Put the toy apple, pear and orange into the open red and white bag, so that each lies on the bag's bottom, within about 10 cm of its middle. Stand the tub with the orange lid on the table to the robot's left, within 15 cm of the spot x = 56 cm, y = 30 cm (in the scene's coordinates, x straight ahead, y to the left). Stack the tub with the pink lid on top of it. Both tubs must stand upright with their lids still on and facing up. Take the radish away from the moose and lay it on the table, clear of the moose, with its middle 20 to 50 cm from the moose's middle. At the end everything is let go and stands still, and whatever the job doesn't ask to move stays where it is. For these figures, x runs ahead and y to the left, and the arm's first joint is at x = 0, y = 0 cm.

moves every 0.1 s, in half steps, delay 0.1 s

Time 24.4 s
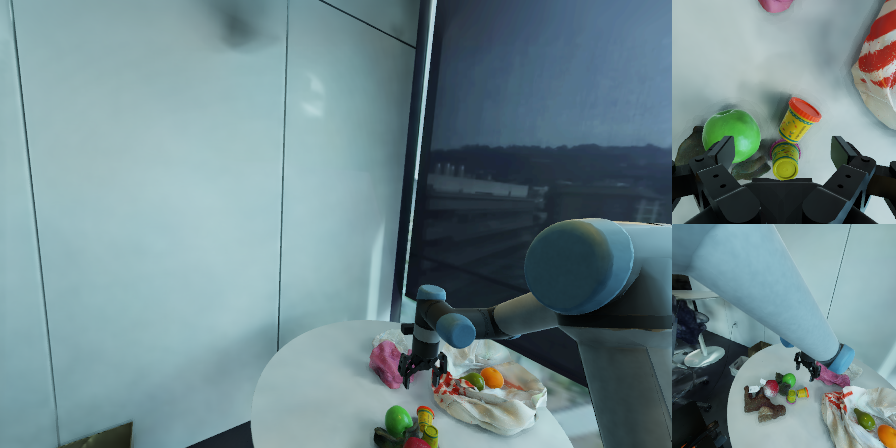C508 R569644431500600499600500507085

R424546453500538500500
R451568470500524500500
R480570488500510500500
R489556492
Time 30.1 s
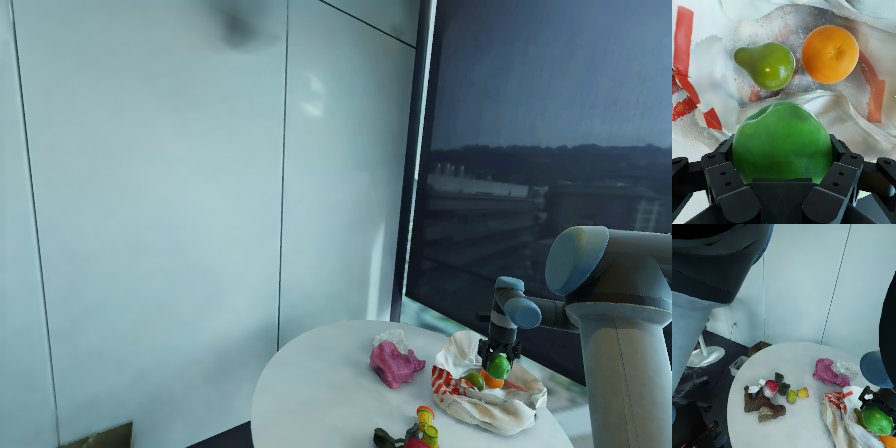C508 R649643459500600499599500513072

R524606510
R512600505
R500576500
R500560500
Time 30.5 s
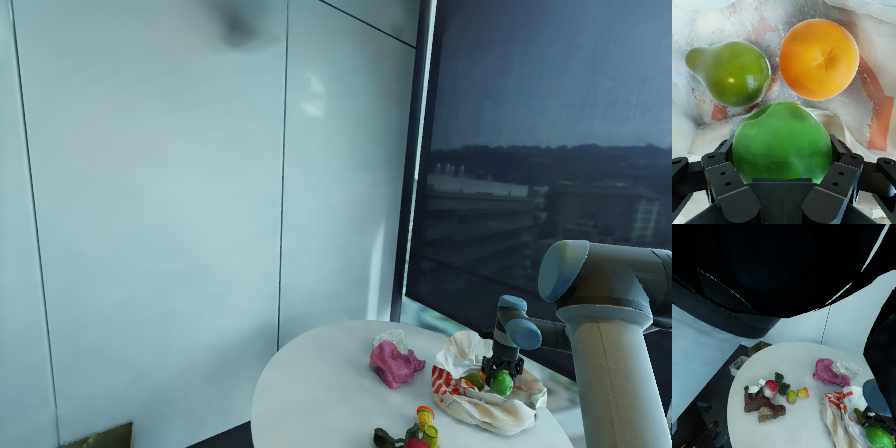C508 R652661460500600499599500514072

R499538498
R499532498
R499518498
R498510496
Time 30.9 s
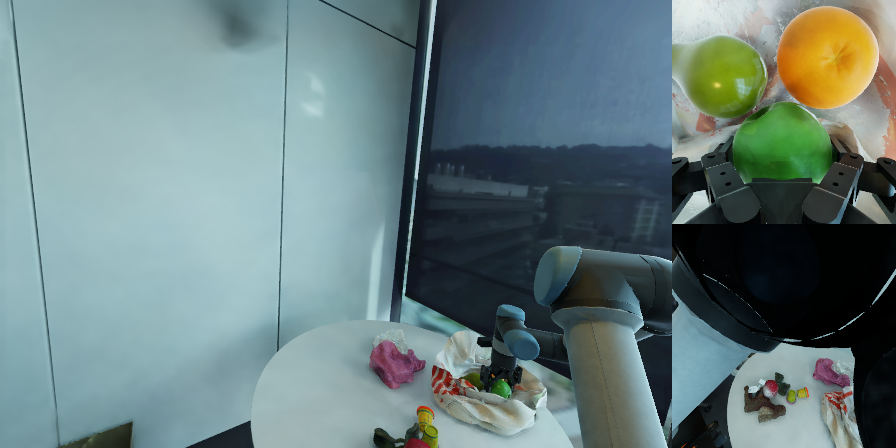C508 R652666460500600500599500514072

R498502496
R498502496
R498502496
R498502496
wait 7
R498502496500500500514
R498502496500500500513
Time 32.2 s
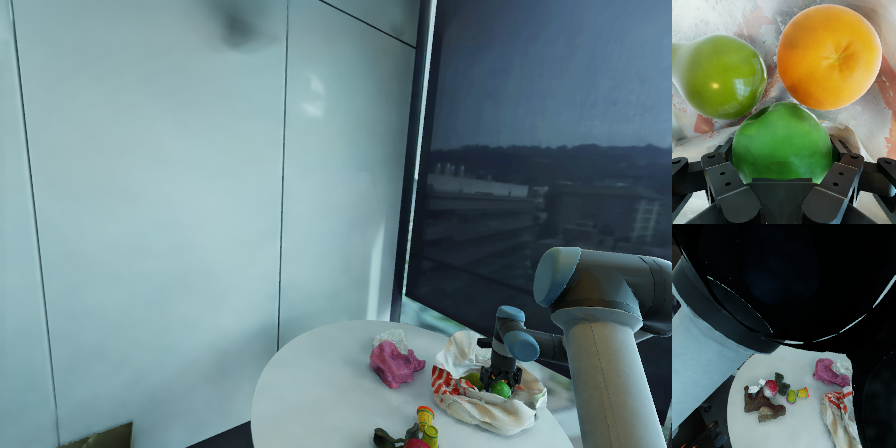C508 R652666460500600500599500514072

R498502496500500500513
R499502498500500500509
hold
hold
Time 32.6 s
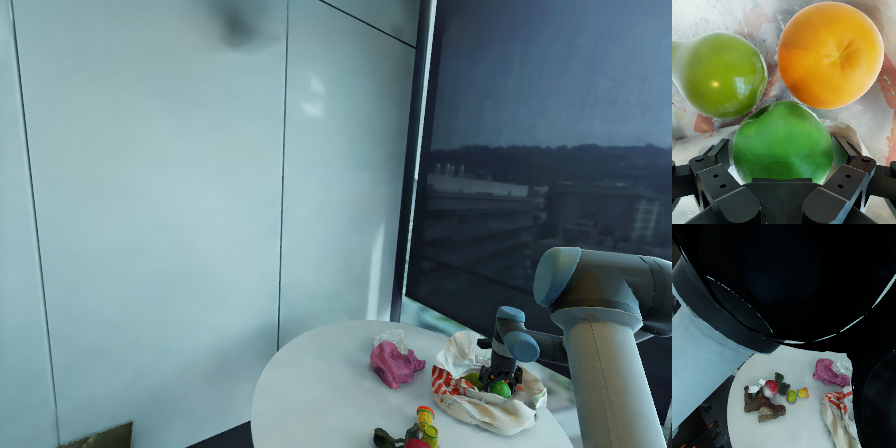C508 R652667460500600500599500514085

hold
R500478500
R500458500
R500412500
R501382502
R485374497502498499500
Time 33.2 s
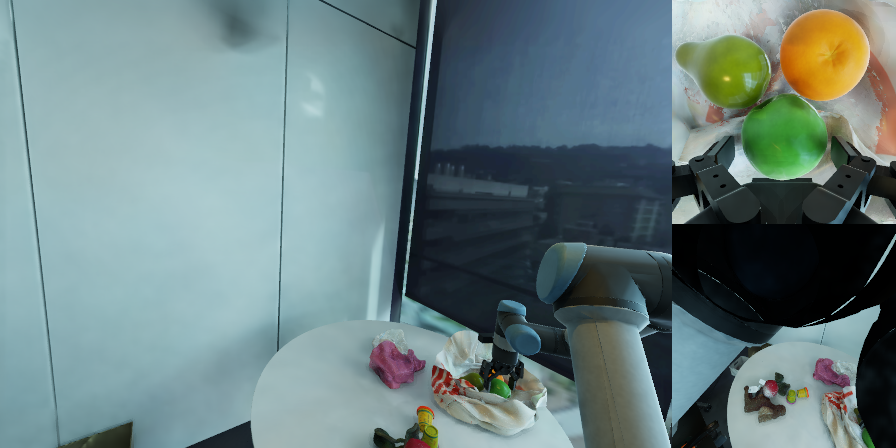C508 R652655459500600499599500514085

R468390488502494499500
R428432469502488499500
R400462454500484500500
R374492441500480500500
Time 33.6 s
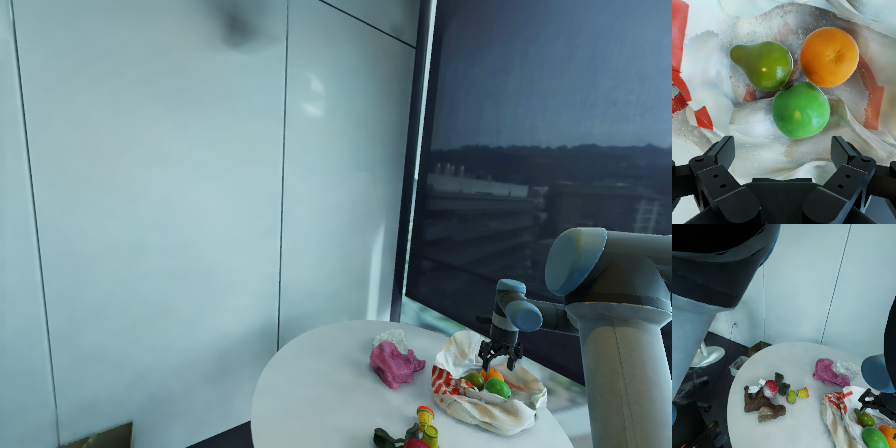C508 R641642454500600499598500520085

R369498439503480501500
R365504437503478501500
R364504438502478499500
R364504438500478500500
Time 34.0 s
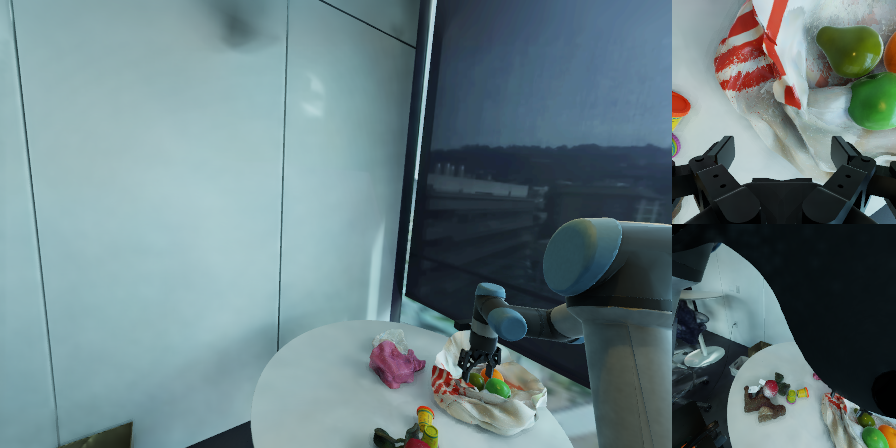C508 R620643444500600500595500531085

R364504438502478499500
R364504438503478501500
R364504438502478499500
R364504435500480500500
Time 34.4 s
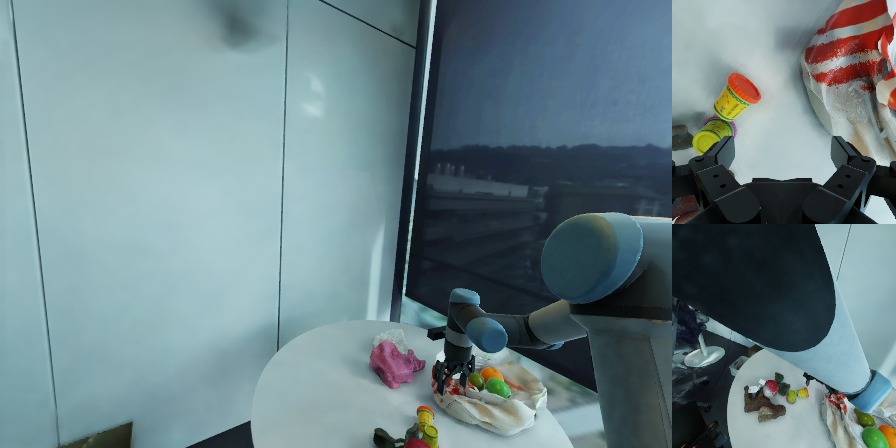C508 R595644433500600500590500544085

R365504437500480500500
R365504437503480501500
R364504438503478501500
R372514440503480501500
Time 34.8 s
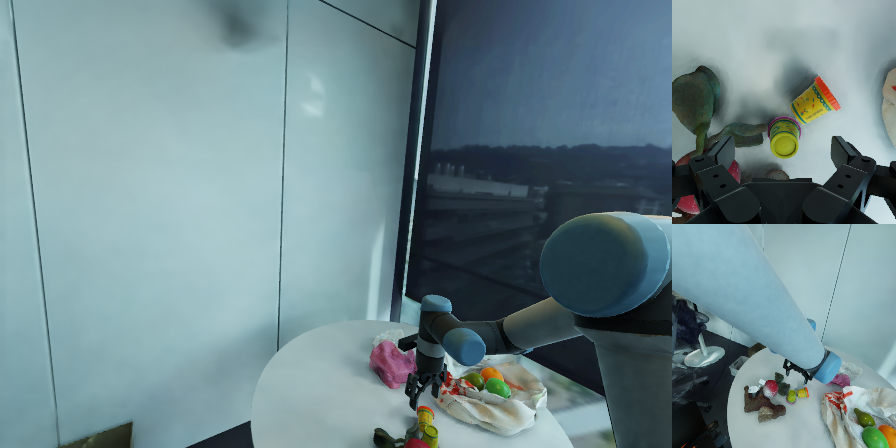C508 R568646419500600500582500557085

R378522443500480500500
R414548460500486500500
R443568474500492500500
R477568492
